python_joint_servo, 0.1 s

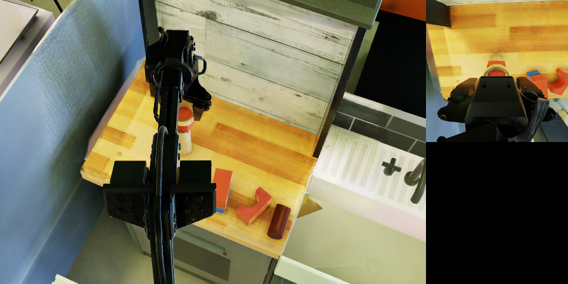R joints 25 27 -8 1 71 24, 359 162 155, 0 0 -100, -1 -100 0, 51. Camera -35 -73 912, 41 19 -89, 42 -91 0
arm.servo_j([0.430, 0.467, -0.145, 0.019, 1.232, 0.425])
arm.gripper.move(0.051)

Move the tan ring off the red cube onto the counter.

arm.servo_j([0.429, 0.483, -0.128, 0.030, 1.201, 0.426])
arm.gripper.move(0.052)
